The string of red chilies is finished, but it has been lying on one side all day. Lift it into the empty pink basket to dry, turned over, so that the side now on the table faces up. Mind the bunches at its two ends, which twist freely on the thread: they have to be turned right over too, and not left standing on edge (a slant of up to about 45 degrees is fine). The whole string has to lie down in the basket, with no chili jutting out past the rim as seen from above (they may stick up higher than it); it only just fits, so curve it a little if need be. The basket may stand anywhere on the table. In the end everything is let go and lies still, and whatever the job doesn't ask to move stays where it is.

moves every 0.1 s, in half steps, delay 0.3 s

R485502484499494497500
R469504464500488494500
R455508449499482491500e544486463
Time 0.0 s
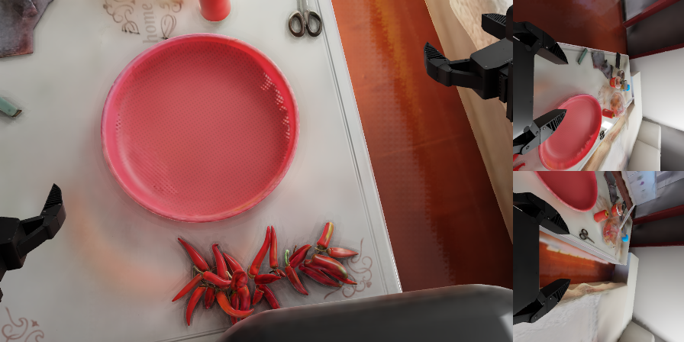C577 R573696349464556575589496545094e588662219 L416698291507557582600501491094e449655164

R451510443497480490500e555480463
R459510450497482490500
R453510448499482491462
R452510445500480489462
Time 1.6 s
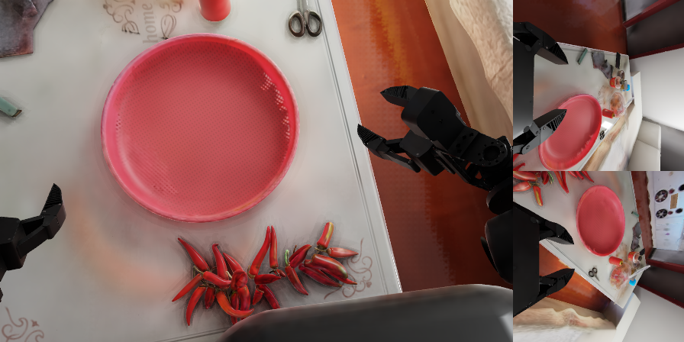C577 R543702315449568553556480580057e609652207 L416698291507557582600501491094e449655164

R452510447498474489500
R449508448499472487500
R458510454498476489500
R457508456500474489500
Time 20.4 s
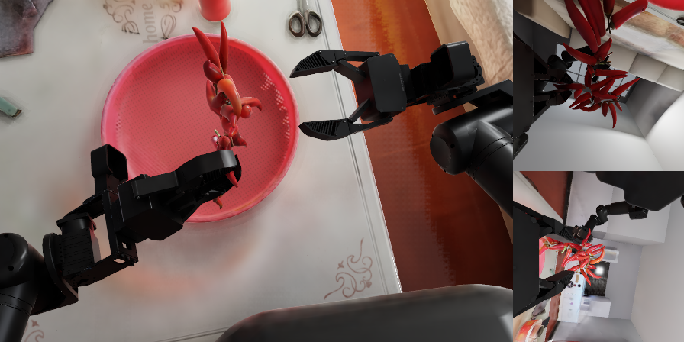C577 R512672310403483482484486598066e599652251 L494665288586469541458412521010e419653198

R558512483491522473500 L463518546467492513490
R557512479489522472500 L465524547466490515490
R555510478489522472500 L466526545469490514490
R553508473491520473500 L468530544469492514490
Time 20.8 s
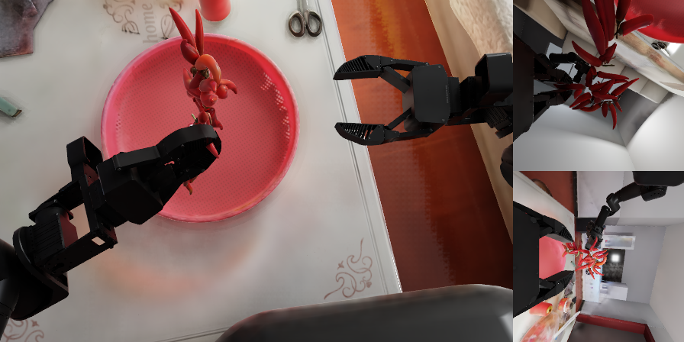C577 R525675310400502501501494600066e621642242 L487668298585485551463414536010e413649197

R553508469491520473500 L468534544467492513490
R549508467490520475500 L468536544467492513490
R545508466490518477500 L470538540466492515490
R534506466490514481500 L471540538468490516490e512510509
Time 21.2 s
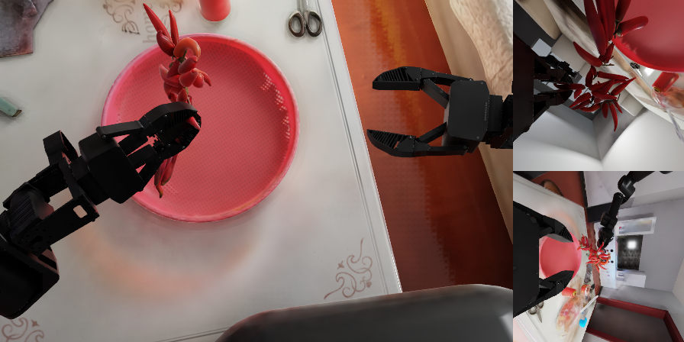C577 R537677308404522518518498598066e637623237 L480674308581507558468422554010e408645198

R525506469491510484500 L474540535469490514490e522522509
R512506479495504492500 L476542534468490511490
R503506486 L477542532470492512490
R501504492 L488522521485494507490e530526511
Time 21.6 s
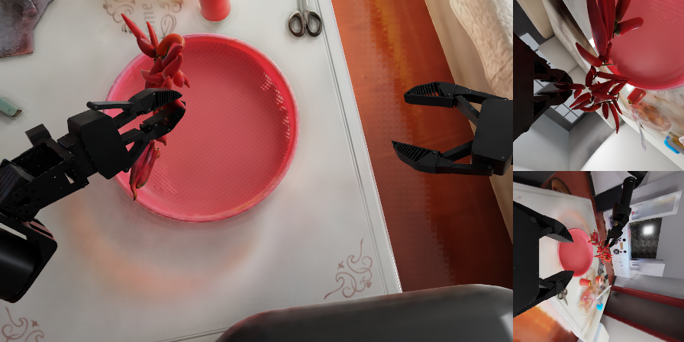C577 R546677304412537529531499595066e644601240 L473684316575531559472434570010e407644201

R500502494 L492520514487496506490e541534505
R500504496 L489528511481494506490
L486526514483494506490
L491518512487496506490e532520512
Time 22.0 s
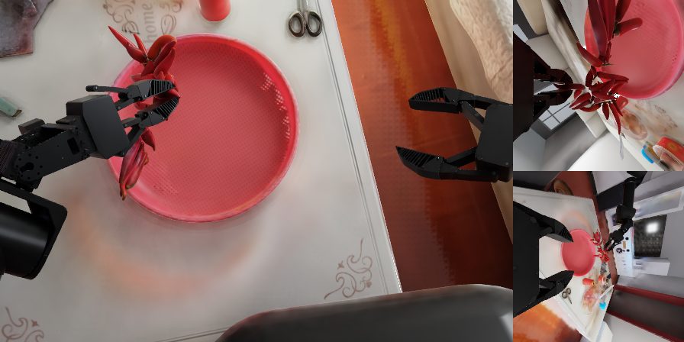C577 R547677302413540529532500595066e644596242 L470691321569546556473445579010e412648204

L496512505492498503490e538526502
L496506505496496500490
L492514503492496503490
L495516502492498503490
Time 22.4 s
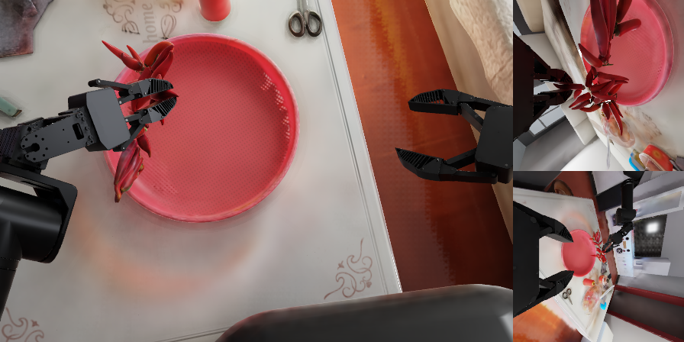C577 R547678302413540529532500595066e644596242 L468696323566555552472453584010e417652206

L497512503492500503490e529516509
L495514502492498505490e533518508
L496510505493496502490
L496506500
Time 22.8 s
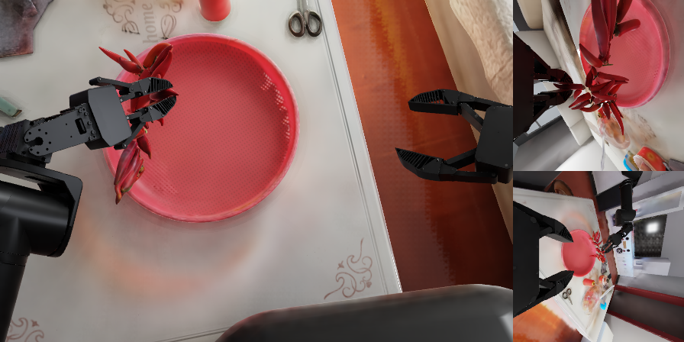C577 R547678302413540529532500595066e644596242 L467699324563558551471457586010e421654207

hold
hold
hold
hold
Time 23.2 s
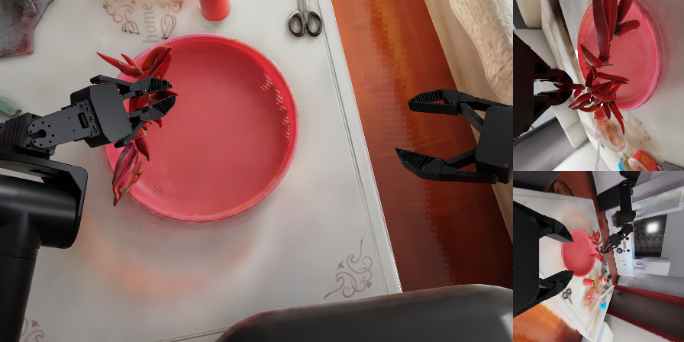C577 R547678302413540529532500595066e644596242 L467701324562561549470460587010e424656209

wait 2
L515510501502510505490
L528518504503518508490
L544524504505522510490
L552528505505522510490
L559528503503516508490e527510523
L557526502503510508490e533512515
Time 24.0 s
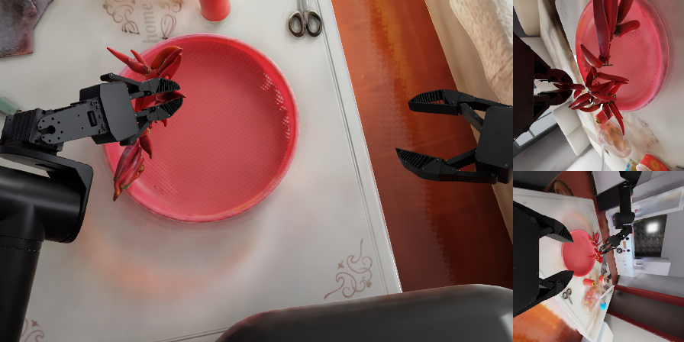C577 R547678302413540529532500595066e644596242 L471703325563563545479457588010e425656211

L559524497502504505490
L558528494502500505490
L557530490501494503490
L559530486502490501490
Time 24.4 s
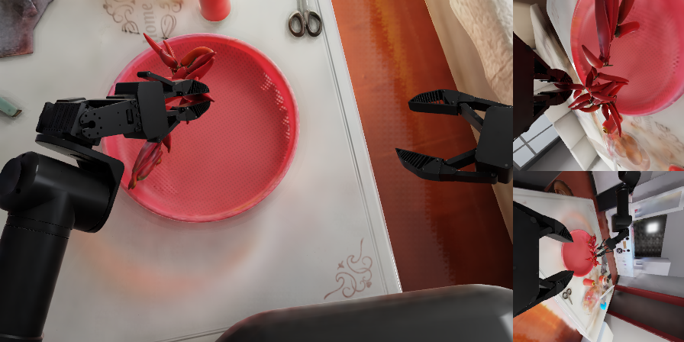C577 R547678302413540529532500595066e644596242 L482708326563566541491454588010e430657216

L556534483509486499490
L548536480513484501490
L529528479506490500490
L522526487504490506490
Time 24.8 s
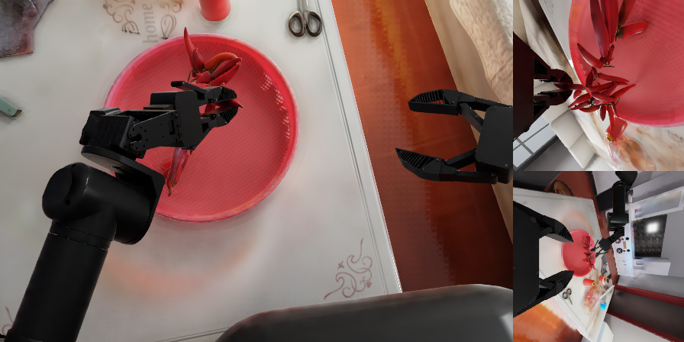C577 R547678302413540529532500595066e644596242 L492713325559565547487450586010e436660214

L511528498508486512490
L521530491507488509490e511504487
L514524490503490508490e502500494
L508520495501492509490
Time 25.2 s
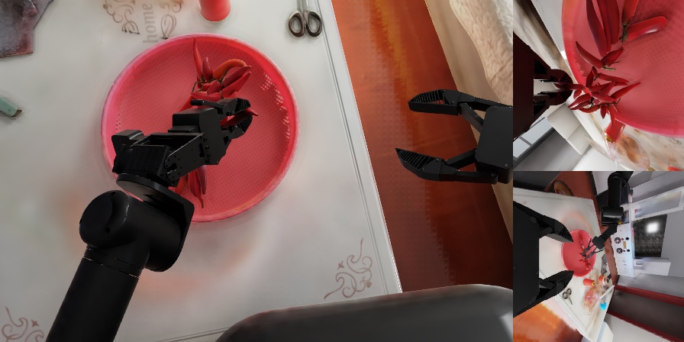C577 R547678302413540529532500595066e644596242 L497719324552564557481444581010e441663208

L506516500501492509490
L508516501499492508490
L509516499499492508490
L510516497499494508490e504500512
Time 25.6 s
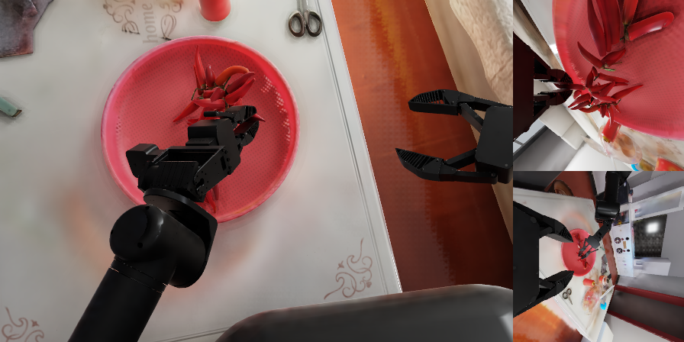C577 R547678302413540529532500595066e644596242 L499723323543566562479440577010e444663206

L508516497499494508490e497498514
L503510497
L501506496
L499504497
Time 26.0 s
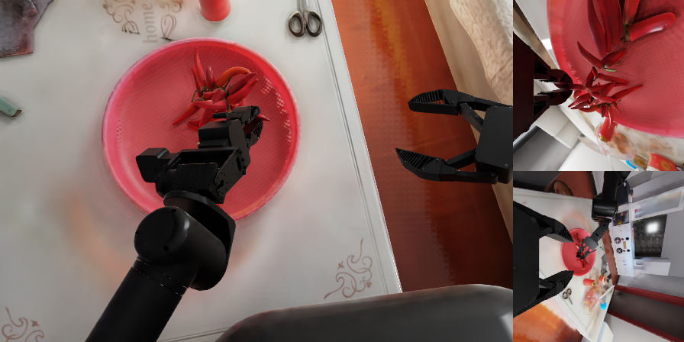C577 R547678302413540529532500595066e644596242 L501725324535568564478439576010e447664208

L499504497
L499504497
L499504497
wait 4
L500500500500500500524
L500500500500500500524
L500500500500500500521
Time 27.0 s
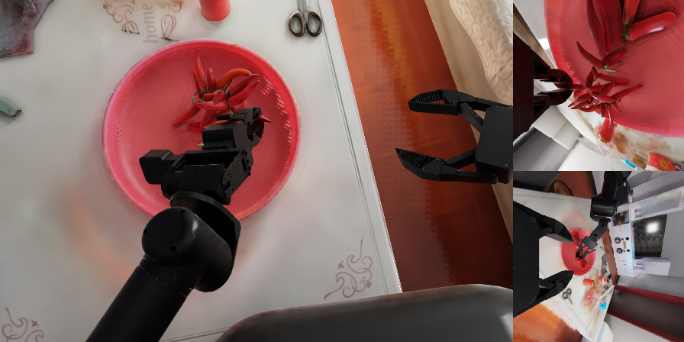C577 R547678302413540529532500595066e644596242 L501726323534569564478439576010e446664209

L500500500500500500508
hold
hold
hold
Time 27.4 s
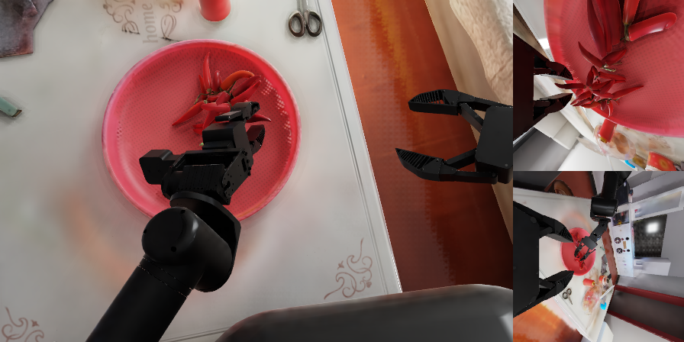C577 R547678302413540529532500595066e644596242 L501726323534569565478439576032e446664208

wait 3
L494490489
L489478479
L477460465
L469446458
L457434456
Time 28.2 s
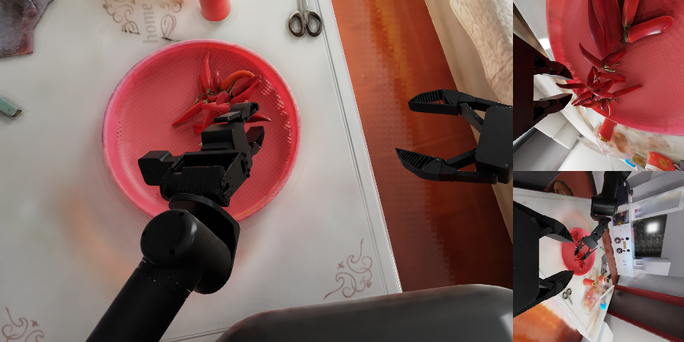C577 R547678302413540529532500595066e644596242 L500725322534569565478439576033e445663207

L452428458
L442424467
L438424472
L433424485
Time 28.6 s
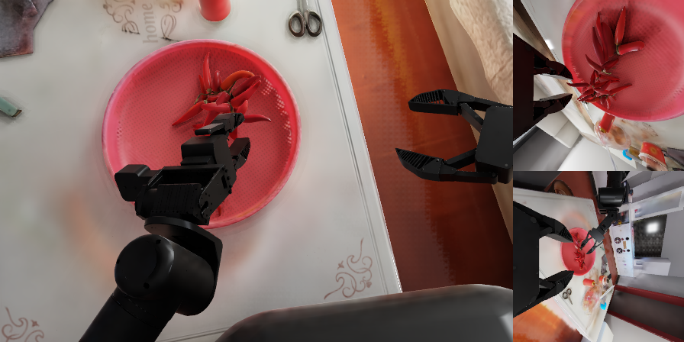C577 R547678302413540529532500595066e644596242 L493714314534569564479439577033e438662198

L430426493
L423428505
L420432512
L433444517
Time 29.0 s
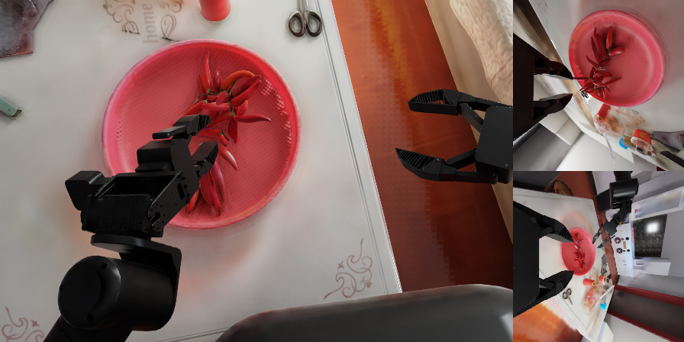C577 R547678302413540529532500595066e644596242 L481700309534569564479439577033e427657192

L449458517
L475476510
L490490505e504502500
Le508506497
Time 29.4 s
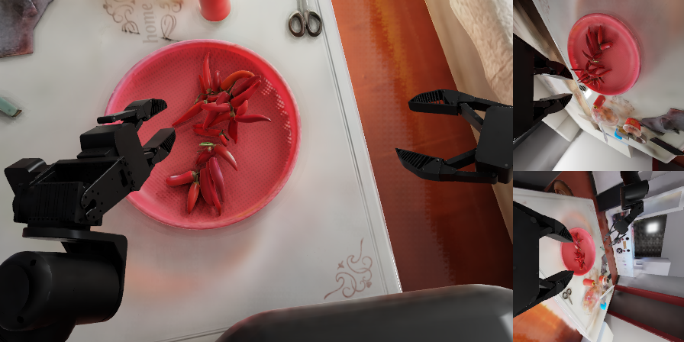C577 R547678302413540529532500595066e644596242 L467688310534569564478439577033e419653191

hold
hold
hold
hold
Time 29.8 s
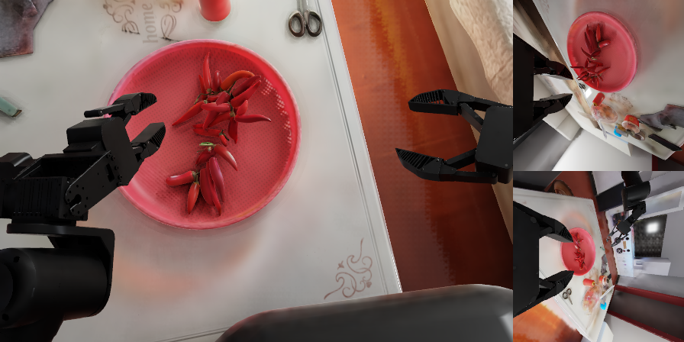C577 R547678302413540529532500595066e644596242 L464686311534569565478439576033e419652192

hold
hold
hold
hold
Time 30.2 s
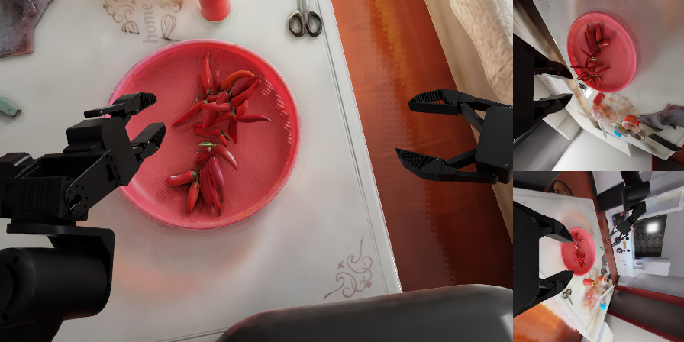C577 R547678302413540529532500595066e644596242 L464686311534569565478439576033e419652192

hold
hold
hold
hold
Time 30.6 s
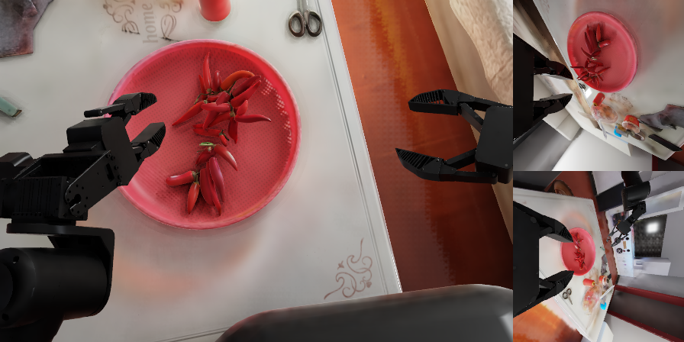C577 R547678302413540529532500595066e644596242 L464686311534569565478439576033e419652192

hold
hold
hold
hold
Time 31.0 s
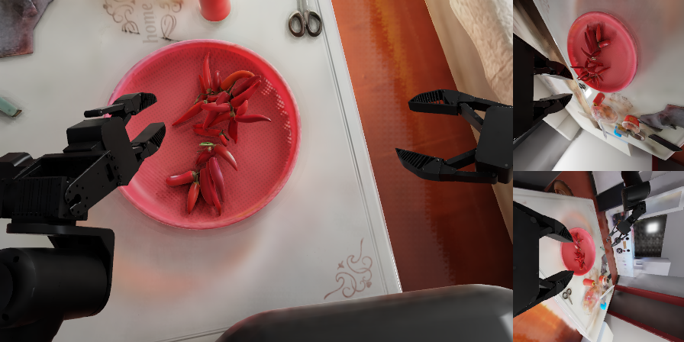C577 R547678302413540529532500595066e644596242 L464686311534569565478439576033e419652192

done
